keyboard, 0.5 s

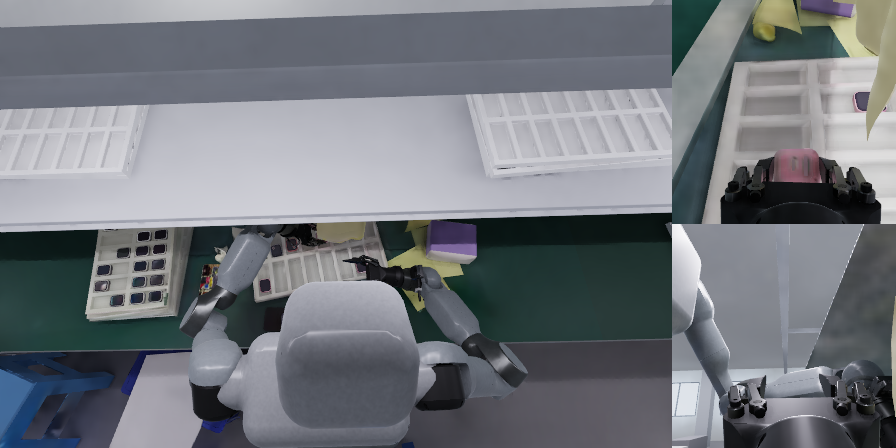R 9 1062 293, -89 -45 -2, -2 -1 100, 63. L -72 1264 481, 59 80 11, 19 -1 -98, 50. Camera 1343, -2 92 39, 100 2 0

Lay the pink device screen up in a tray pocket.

L> a1 r11 s21 i1 e1 l5 x13
